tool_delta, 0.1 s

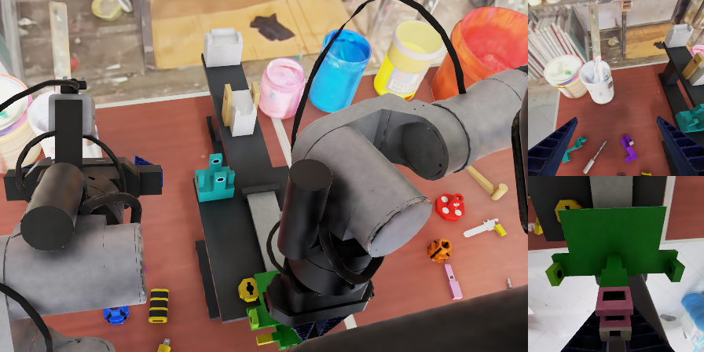R 148 649 190, 3 99 -13, 97 0 24, 16. L -142 576 377, -13 57 81, 99 3 15, 103. Camera 856, 11 83 54, 99 -14 0

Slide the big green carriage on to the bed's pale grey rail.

R506500499500500500484
